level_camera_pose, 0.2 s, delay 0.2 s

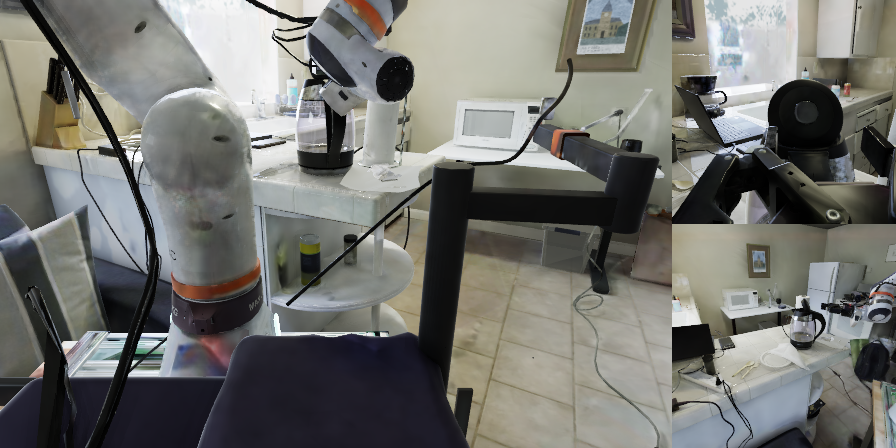R 1 -29 971, -26 -9 96, 96 1 27, 70. Camera 239, 0 35 94, 100 0 0
R500493493474491596596501527070

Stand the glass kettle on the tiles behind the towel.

R499498493474486596596500527070
